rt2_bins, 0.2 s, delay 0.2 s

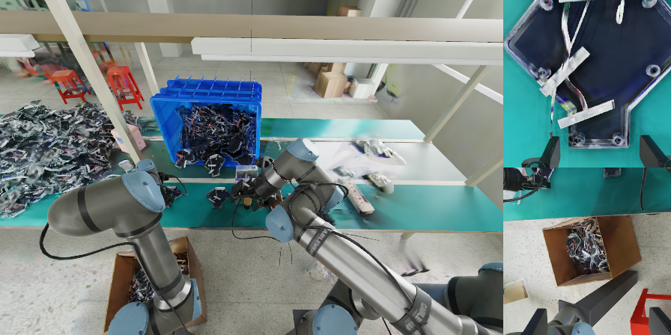R 322 -21 372, 0 55 -84, 1 -84 -55, 87. L 552 435 17, 0 0 -100, 0 -100 0, 72. Camera -78 -48 967, 70 0 -71, 1 -100 1

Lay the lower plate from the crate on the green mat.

0 128 128 128 128 128 128 1 129 127 125 128 127 128 46
